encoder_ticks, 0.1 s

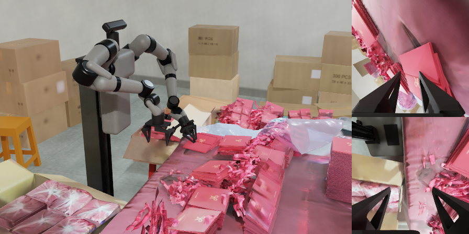R joints -53 74 -75 -141 -7 59 -56, 300 -187 160, -1 -2 -100, 100 -2 -1, 89. L joints -38 63 -90 -109 -53 23 1, 362 149 44, 65 -38 -66, -39 58 -72, 39. Camera 945 -1637 856, -34 88 -34, 93 36 0
1445,2891,1193,441,1971,2719,1405,89,1611,2764,1029,803,1445,2311,2054,39

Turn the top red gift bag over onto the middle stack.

1445,2891,1193,441,1971,2719,1405,89,1618,2759,1030,815,1445,2305,2064,39
